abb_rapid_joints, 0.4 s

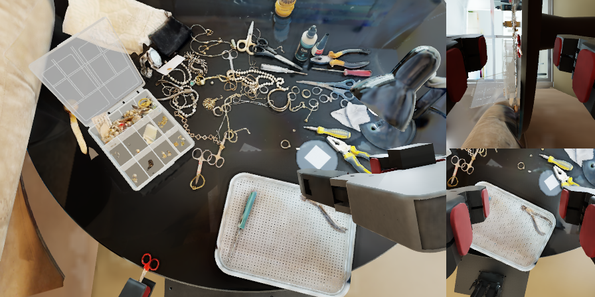R joints 58 90 -12 -96 -50 -74 -103, 363 -127 246, 30 6 -95, 17 -98 -1, 106. L joints -30 -58 141 -73 155 88 -58, 168 254 5, 90 -42 -8, -5 7 -100, 106. Camera 253 93 753, 30 -3 -95, -2 -100 3
T_ROB_R: MoveAbsJ [57.5,90.0,-11.6,-96.0,-50.0,-73.8,-102.9], vmax, fine, tool0;
T_ROB_R: g_MoveTo 106.0;
T_ROB_L: MoveAbsJ [-30.1,-57.8,140.5,-73.2,154.9,88.0,-58.1], vmax, fine, tool0;
T_ROB_L: g_MoveTo 105.8;

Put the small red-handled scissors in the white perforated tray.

T_ROB_L: MoveAbsJ [-30.7,-57.7,140.7,-73.9,154.4,87.4,-57.8], vmax, fine, tool0;
T_ROB_L: g_MoveTo 95.5;
